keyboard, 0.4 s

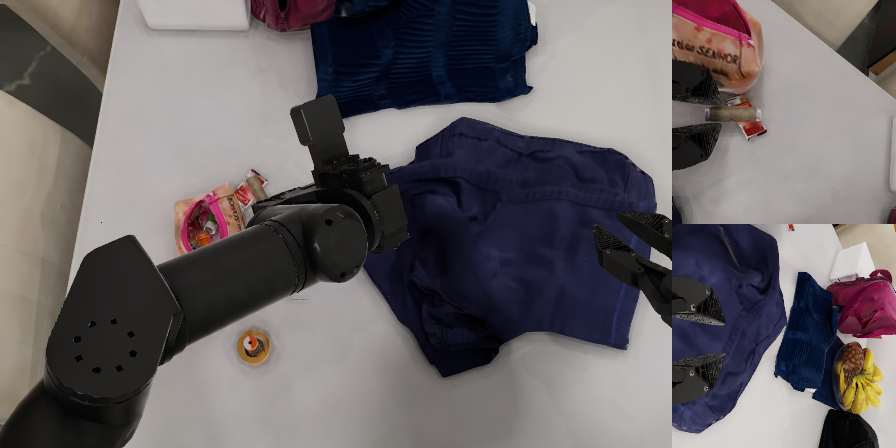R 322 789 263, -38 58 72, 89 1 46, 29. L -93 918 337, -53 78 32, 80 35 48, 17. Camera 958, 0 95 32, 100 0 0

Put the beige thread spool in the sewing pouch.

L> a15 r63 s27 k4 e2 l5 x17
